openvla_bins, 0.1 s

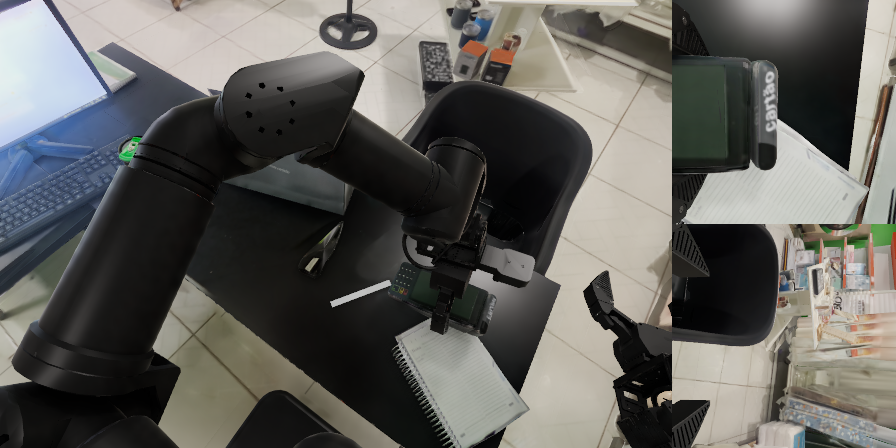R 507 96 614, 38 -61 70, 92 34 -20, 108. L 224 168 720, 18 63 76, -48 73 -49, 87. Camera 763, 0 -51 -86

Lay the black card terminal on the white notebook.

128 128 128 128 128 128 255 130 144 119 127 138 144 164
